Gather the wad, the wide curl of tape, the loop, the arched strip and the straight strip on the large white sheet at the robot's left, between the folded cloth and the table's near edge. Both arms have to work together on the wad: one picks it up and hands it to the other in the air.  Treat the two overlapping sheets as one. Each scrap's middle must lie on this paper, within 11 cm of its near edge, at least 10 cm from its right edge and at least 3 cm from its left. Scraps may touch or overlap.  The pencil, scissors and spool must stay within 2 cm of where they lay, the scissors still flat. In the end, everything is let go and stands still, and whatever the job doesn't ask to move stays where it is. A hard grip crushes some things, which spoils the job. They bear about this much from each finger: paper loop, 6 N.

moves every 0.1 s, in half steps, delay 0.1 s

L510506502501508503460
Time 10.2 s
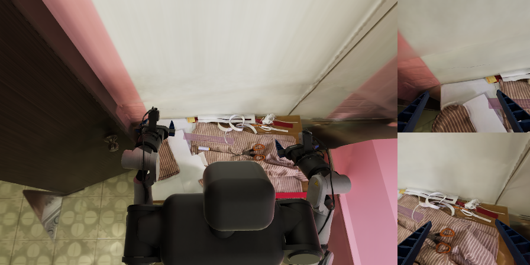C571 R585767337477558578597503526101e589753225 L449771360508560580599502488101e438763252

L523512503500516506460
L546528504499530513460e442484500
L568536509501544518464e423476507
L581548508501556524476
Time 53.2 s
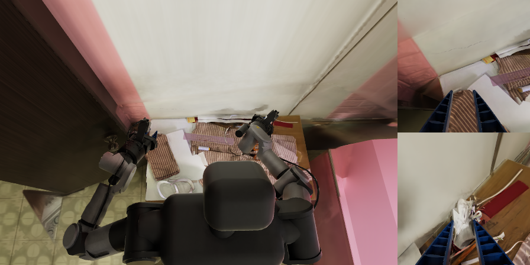C571 R581822379545567559571512431030e578751285 L440781351528562573593500464030e397736240

R508446492
R508458492
R507476494
R500500500500500500500
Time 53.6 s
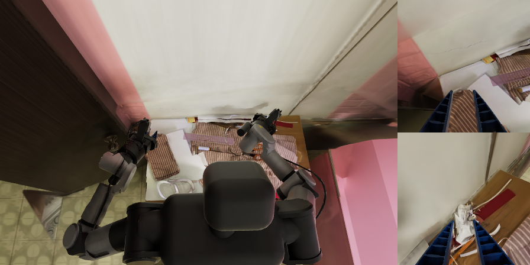C571 R581814377545567559571513431030e582751283 L440781351528562573593500464030e397736240

R500500500
R502494501
R502490505
R505494504
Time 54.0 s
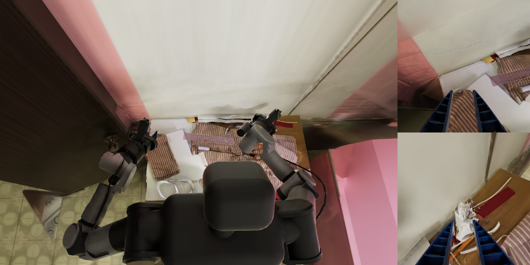C571 R580815377544568558571513431030e583751283 L440781351528562573593500464030e397736240

R505494504
R508504508503496497522
R511514511504494495522
R511526509502494494513
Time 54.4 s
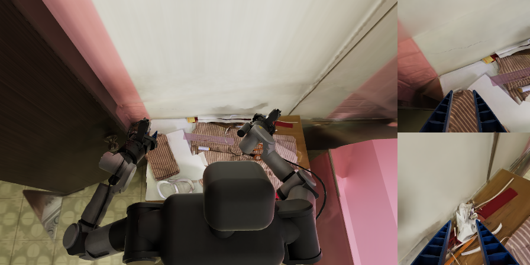C571 R580816378544567560573513433044e582751283 L440781351528562573593500464030e397736240

R507530509
R501530507
R500526506
R500518504
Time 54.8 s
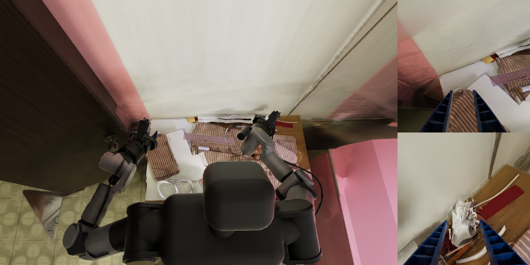C571 R582824379544566561574512434051e580752283 L440781351528562573593500464030e397736240

R501510503
R500502504
R500498504
R500496504500500500478
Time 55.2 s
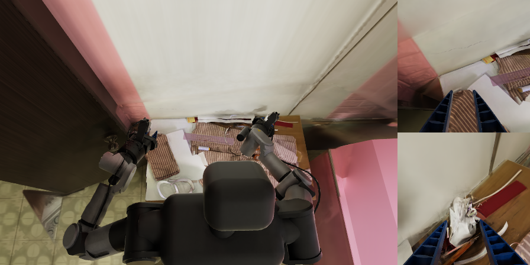C571 R582825379544566561574512434051e579752283 L440781351528562573593500464030e397736240

R500496504500500500478
R500496504501500498487
hold
hold
